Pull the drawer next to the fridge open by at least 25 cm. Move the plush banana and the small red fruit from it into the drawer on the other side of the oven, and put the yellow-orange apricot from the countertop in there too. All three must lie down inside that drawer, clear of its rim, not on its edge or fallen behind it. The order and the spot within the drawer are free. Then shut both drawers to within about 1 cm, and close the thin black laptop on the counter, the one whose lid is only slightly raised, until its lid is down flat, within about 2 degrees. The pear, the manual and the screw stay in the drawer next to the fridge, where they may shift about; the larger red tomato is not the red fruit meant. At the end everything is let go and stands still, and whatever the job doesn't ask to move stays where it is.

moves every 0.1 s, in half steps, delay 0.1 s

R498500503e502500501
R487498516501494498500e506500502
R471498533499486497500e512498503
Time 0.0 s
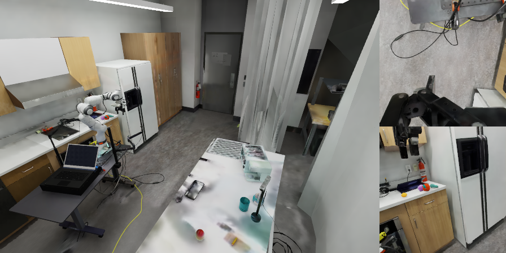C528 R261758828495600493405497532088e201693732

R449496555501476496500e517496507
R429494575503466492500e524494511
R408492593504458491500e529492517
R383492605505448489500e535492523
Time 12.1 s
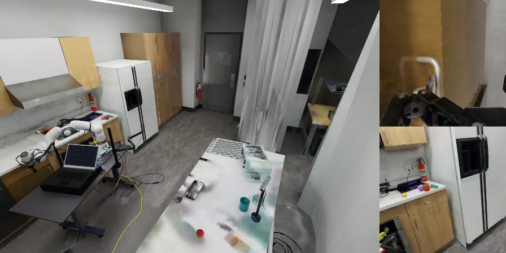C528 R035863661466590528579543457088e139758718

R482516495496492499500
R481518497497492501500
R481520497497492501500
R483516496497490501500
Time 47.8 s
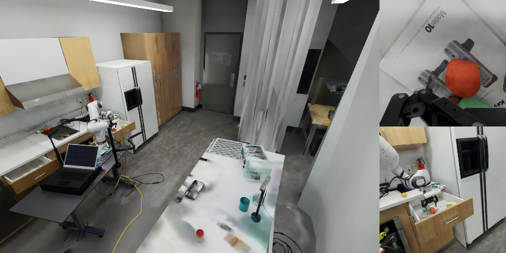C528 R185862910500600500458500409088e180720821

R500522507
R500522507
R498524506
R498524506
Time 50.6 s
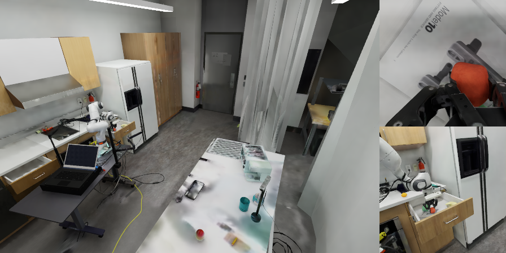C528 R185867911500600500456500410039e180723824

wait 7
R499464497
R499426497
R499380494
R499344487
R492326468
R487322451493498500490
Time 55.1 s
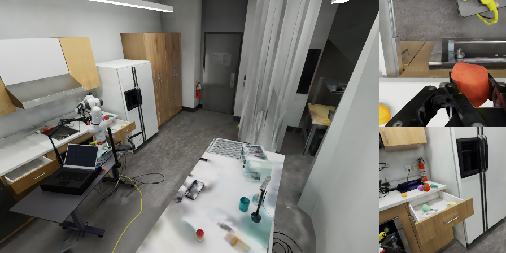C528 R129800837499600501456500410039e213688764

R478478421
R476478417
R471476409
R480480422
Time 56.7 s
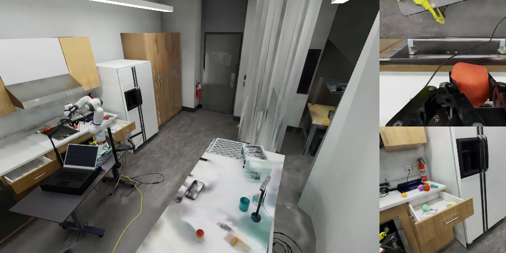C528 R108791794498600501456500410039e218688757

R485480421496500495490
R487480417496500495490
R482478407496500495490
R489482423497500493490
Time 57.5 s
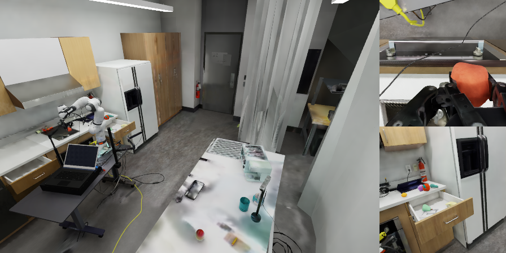C528 R102788772497600502457500410039e218689755

R488490420496500492490
R486492416496500492490
R483492405496502492490
R488494420497502491490
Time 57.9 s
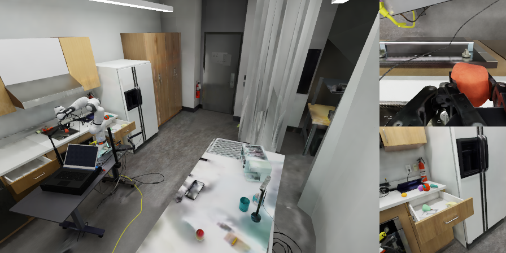C528 R099787760496600502457500410039e217688754

R486494419497500491490
R484496415497500491490
R481496406496500492490
R485496421497502491490
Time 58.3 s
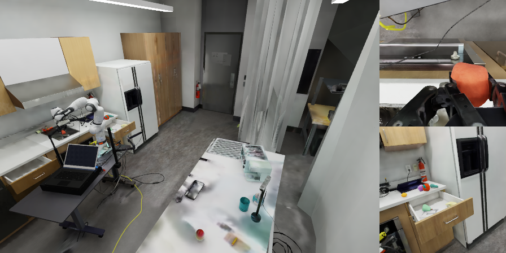C528 R096786749496600502457500410039e214688754

R482498419497502491490
R479498416497502491490
R475500407497500491490
R480500422497500491490
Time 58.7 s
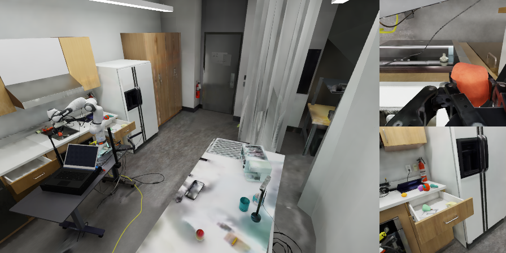C528 R093786737497600501457499410039e210688754

R478502421498500492490
R475502419498500492490
R470504411500500493490
R474504427500500493490
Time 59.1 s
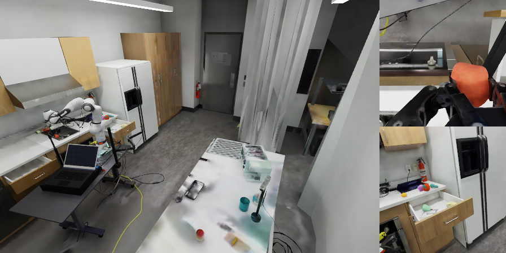C528 R090786725497600500457498410039e204688754

R471506428503500492490
R465508426503500492490
R461508417503500492490
R469508431502500494490
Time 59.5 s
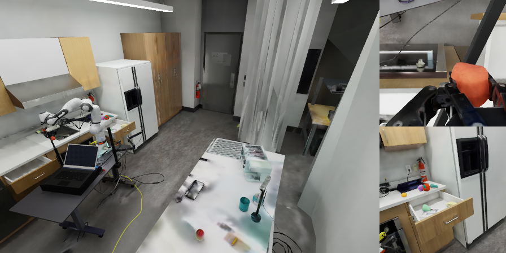C528 R086787713497600499457498410039e197689753

R465510429503500492490
R461512429503500492490
R457512419503500492490
R466512432503500492490
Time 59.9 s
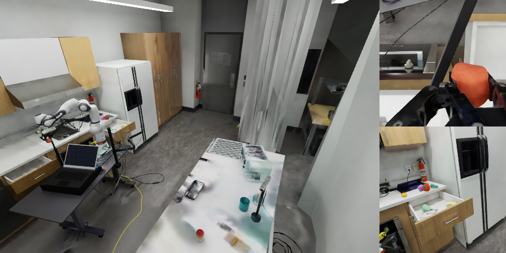C528 R081788703497600499457498410039e188690753

R464514431503502492490
R460516430503502492490
R456516421504500493490
R465514436504500493490
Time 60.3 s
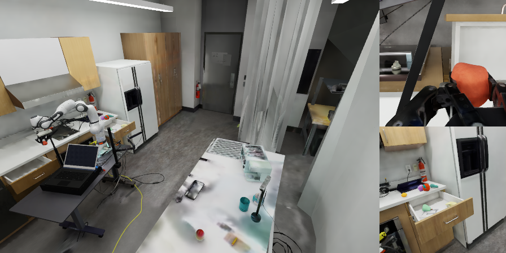C528 R076790692497600498457497410039e179693752

R464526435506500492490
R463534437506500492490
R457542431506500492490
R465538444504502493490
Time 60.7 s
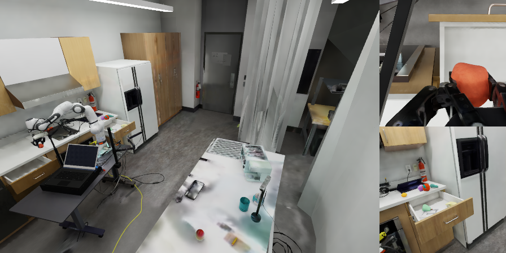C528 R071793681497600498457497410039e169698750

R468552450504502493490
R470564459506502494490
R468576457506500494490
R473564465505500496490
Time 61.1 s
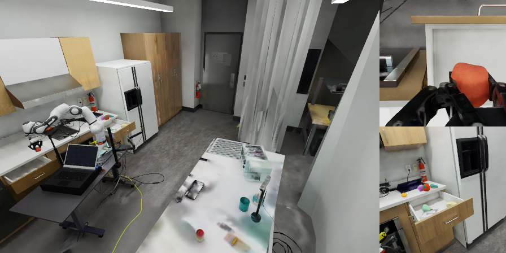C528 R068800674499600498456497410039e161704747

R474574471
R475582479
R478592483
R483576486
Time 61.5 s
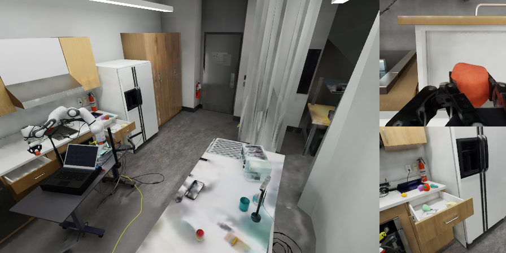C528 R065811669500600498457498410039e154709744

R486580488
R485584490
R486594493506500502490
R487580494506500502490
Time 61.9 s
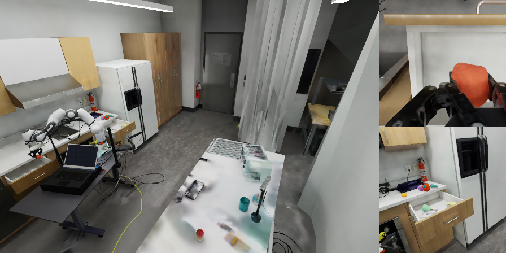C528 R064822668501600497456498410039e150714742

R489584495507500500490
R489586495
R489596495
R489580495
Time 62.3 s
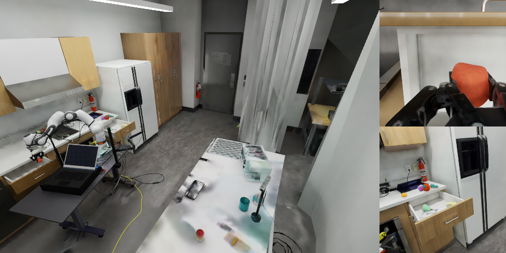C528 R064834667501600498456499410039e146719740

R489586498
R488588500
R488592500
R488582500
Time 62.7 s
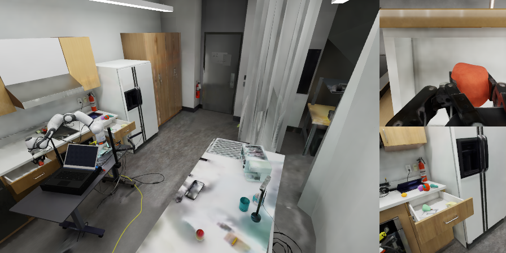C528 R064846666501600498456499410039e142725738

R489574498
R488564500
R488556500
R490550501
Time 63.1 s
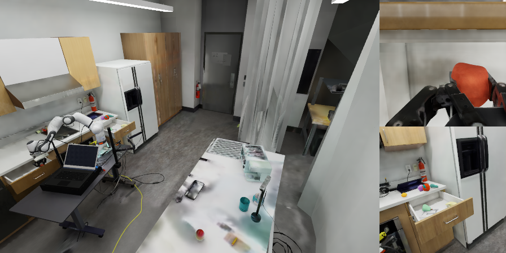C528 R064856666502600498456499410039e140730736

R490544501
R492536502505500503490
R491532503505500503490
R491530503506498502490
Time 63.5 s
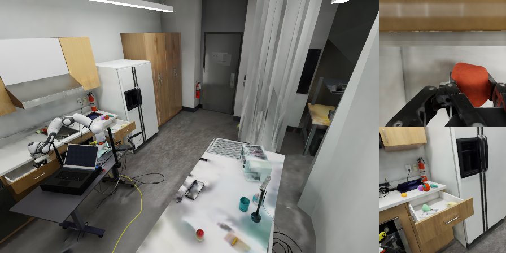C528 R064861666501600497456498410039e138733735

R492530504506498502490
R492530504506498502490
R493530503508498503490
R493524503508498503490
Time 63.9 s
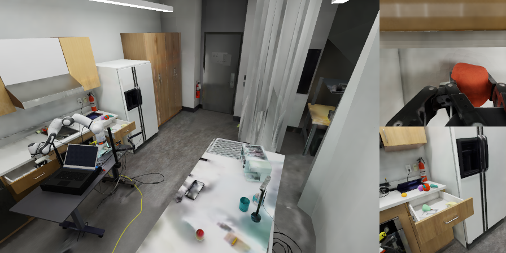C528 R064863666502600497456498410039e138735735

R492518502508498503490
R492514502506498502490
R492512504506498502490
R492512504506498502490
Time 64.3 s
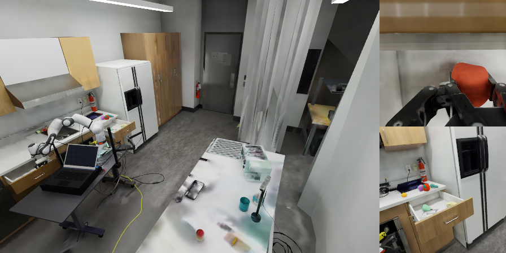C528 R064864666501600497456498410039e137736735

R494514506506498502490
R495512504506498502490
R498508503
R499504502
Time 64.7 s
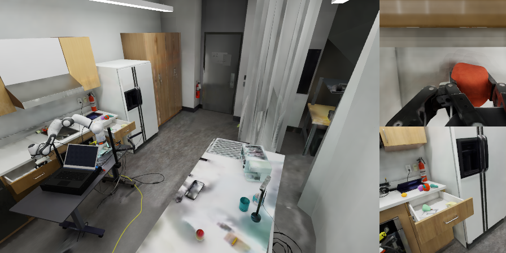C528 R063866666500600499457499410039e137737734

hold
R501498506
R501496506
R502498504
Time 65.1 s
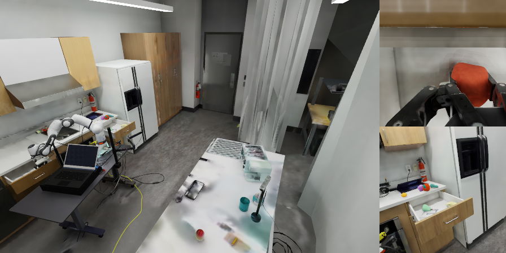C528 R062866666500600500457500410039e137737733

R503498502
R503498502
hold
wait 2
R503498499500500500540
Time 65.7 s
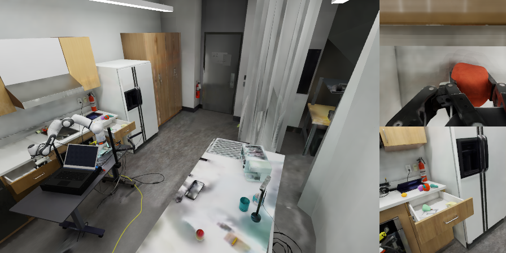C528 R062866666500600500457500410038e137737733

R503498499500500500540
R503498499500500500540
R503498499500500500540
R503498499500500500534
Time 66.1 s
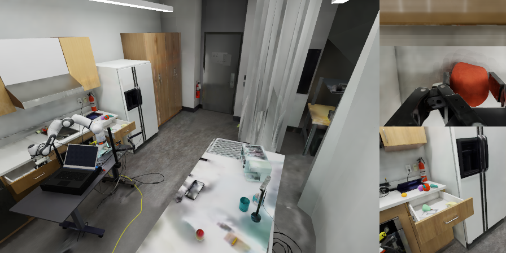C528 R062866666500600500457500410058e137737733

R502498501500500500525
R503498499500500500516
R503498499500500500507
hold
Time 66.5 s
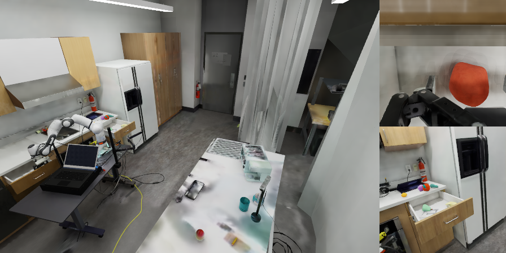C528 R062866666500600500457500410088e137737733

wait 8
R501462503
R501426503
R501382503
R505352503
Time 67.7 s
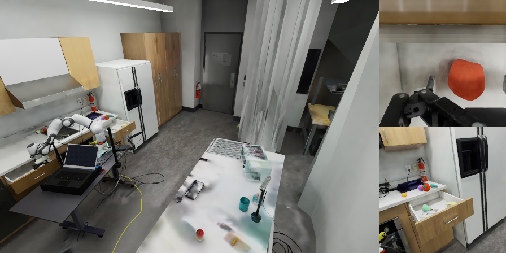C528 R062861666499600501457501410087e139734733

R511338509
R514336514
R519340522
R521344526496498495500
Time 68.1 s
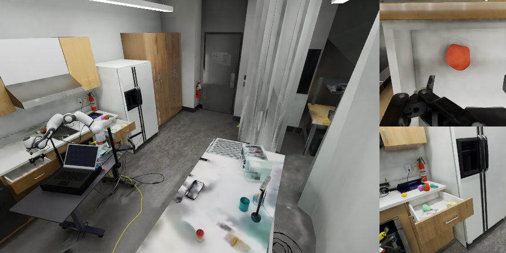C528 R061837666498600502455501411087e145722736

R526350534496496495500
R528352540494494494500
R538364559493494496500
R547374574493494496500
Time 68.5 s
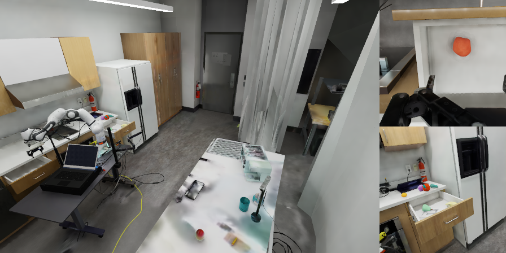C528 R064813671499600503454502411087e154710741

R552406585495494497500
R554432586495494497500
R556452582495492497500
R544472560495492497500
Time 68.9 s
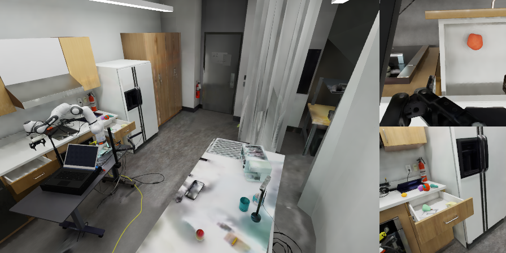C528 R070798683499600503453502412087e166700747

R541476561494492498500
R542478564494494498500
R542476571493494500500
R532478557493494500500
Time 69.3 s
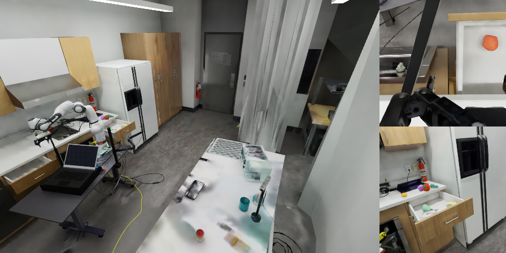C528 R076794694501600504454503411087e175695750

R531478561492492502500
R529478565492492502500
R533478574492492502500
R522480560491494503500
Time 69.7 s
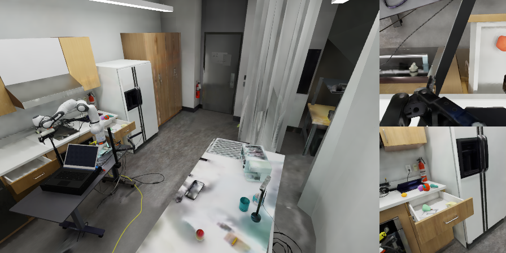C528 R082792704502600504454504411087e185691753

R524480561491494503500
R525480564491494503500
R525482571491492503500
R516484559492492504500
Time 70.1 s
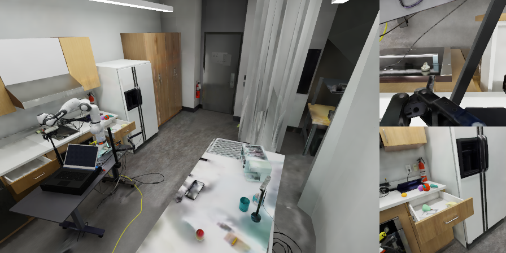C528 R087789716502600503453504412087e194689754

R517484561492492504500
R518484564492492504500
R521486574491494503500
R514486559491494503500
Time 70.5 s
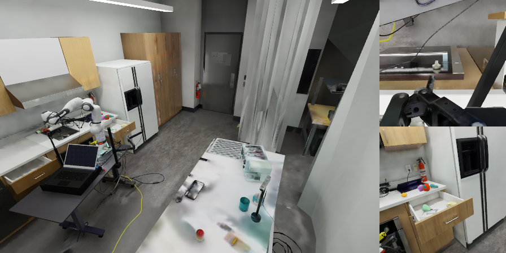C528 R091788727502600504454504411087e201688755

R514488562492494504500
R515488565493492503500
R516490573493492503500
R511490560493492503500
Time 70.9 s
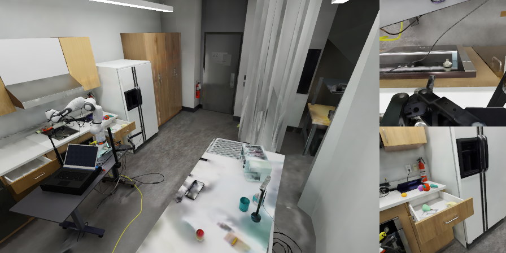C528 R095787738502600503453504412087e208688756

R510490564493492503500
R510492569493492503500
R510492579493492503500
R508492565493492503500
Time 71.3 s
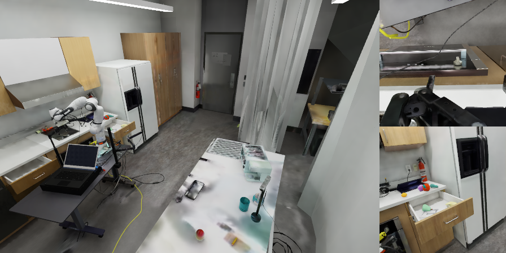C528 R098787750502600503453503412087e212688757

R507494569495492504500
R508496572495492504500
R507498584495492504500
R501496570498492503500
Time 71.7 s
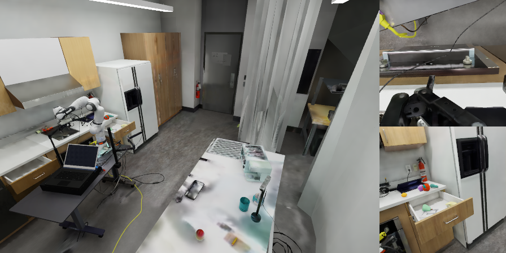C528 R102787761502600501453502412087e216688758

R504498574499490504500
R504498577499490504500
R508500586499490504500
R502498573498492506500
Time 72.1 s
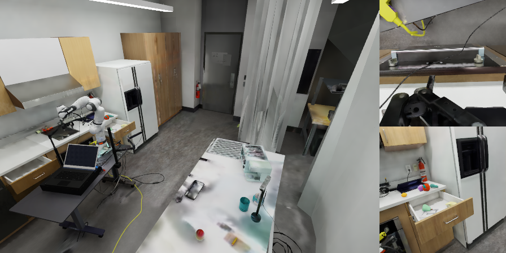C528 R105788772503600501453502412087e218688758

R505500575498492506500
R505502580498492506500
R508502589500490507500
R503502576500492507500
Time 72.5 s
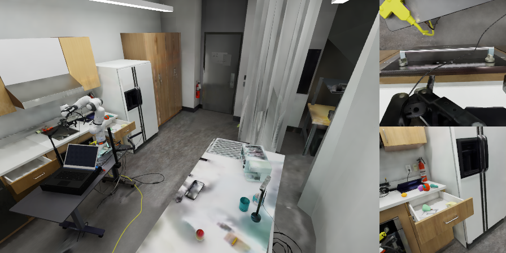C528 R109789783504600500453501412087e219689759

R504502577500492507500
R507504581502492508500
R510506590502490508500
R504504577502492508500
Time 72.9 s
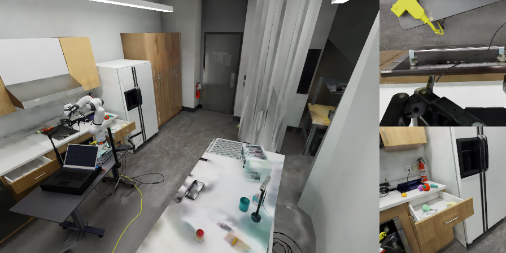C528 R113791794504600499453501412087e220689760

R508506579500492507500
R510508583502492508500
R513510593502492508500
R509508578502492508500
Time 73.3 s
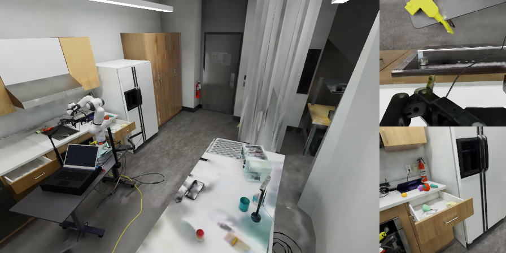C528 R118793804503600499453501412087e221689760

R510510579503492507500
R514512584503490507500
R518514593503490507500
R511512581503492507500
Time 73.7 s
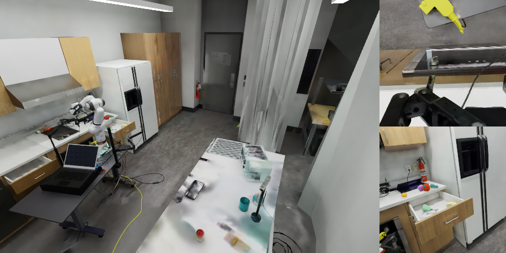C528 R124795814503600499453500412087e221689761

R513514585504492505500
R515516589505492503500
R522520598505492503500
R515518586505492503500
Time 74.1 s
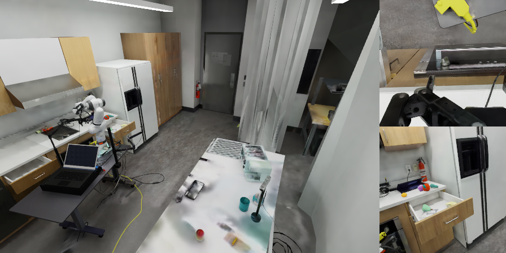C528 R129797824502600499453500412087e221689762

R518518589505492503500
R522518591506492502500
R528520600506492502500
R518516589506492502500
